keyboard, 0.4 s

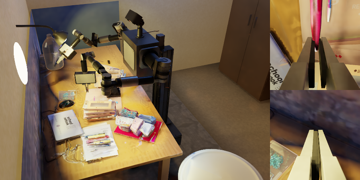R -653 1028 1924, -64 57 -51, -67 -10 73, 0. L -371 1124 1635, 0 100 0, 100 0 9, 3. Base. Head 9 52. Camera 1300, 0 56 83, 100 0 0

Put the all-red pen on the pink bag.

L> a2 f153 s3 x3
